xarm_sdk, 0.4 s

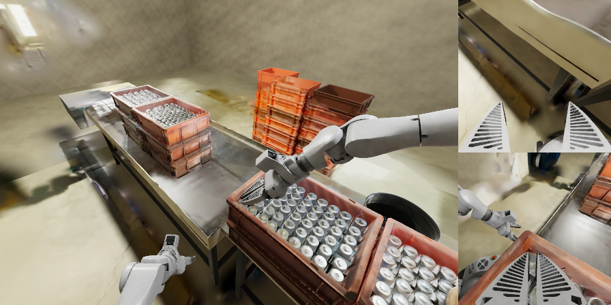R 486 -26 287, 11 64 -76, 99 -17 0, 13. L 441 242 -47, 50 2 -86, 0 -100 -3, 119. Base. Camera 57 27 799, 81 0 -58, 0 -100 0
right.set_servo_cartesian([485.7, -25.9, 286.9, 179.9, -40.3, 80.2])
right.set_gripper_position(92)
left.set_servo_cartesian([441.3, 242.0, -47.3, -178.1, -30.2, -1.1])
left.set_gripper_position(840)
base.move(0.0, 0.0, 0.0)

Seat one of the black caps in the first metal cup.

right.set_servo_cartesian([485.8, -25.7, 284.8, 179.9, -40.3, 80.2])
right.set_gripper_position(0)
